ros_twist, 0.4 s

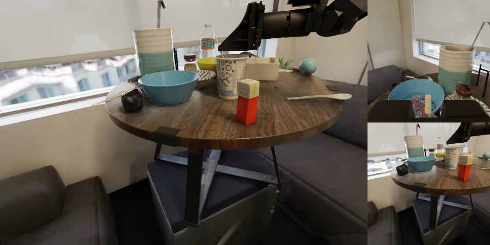R 570 114 135, 76 65 -2, 65 -76 -1, 8. Camera 207 493 189, 74 -48 -47, -57 -82 -6

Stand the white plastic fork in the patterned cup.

twist: {linear: {x: -0.004, y: 0.003, z: 0.000}, angular: {x: 0.00, y: 0.00, z: 0.02}}
gripper: {position: 0.032}
